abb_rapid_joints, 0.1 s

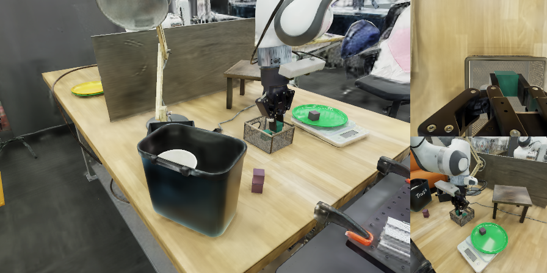R joints -48 30 43 -133 -33 139 21, 458 -18 71, -20 1 -98, 2 100 0, 25. Camera 24 560 428, 70 -52 -50, -60 -80 -2
MoveAbsJ [-48.3,30.1,42.9,-132.9,-33.1,139.3,20.9], vmax, fine, tool0;
g_MoveTo 25.2;

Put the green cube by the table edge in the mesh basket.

MoveAbsJ [-43.7,33.9,37.6,-131.1,-36.7,143.1,23.4], vmax, fine, tool0;
g_MoveTo 0.2;
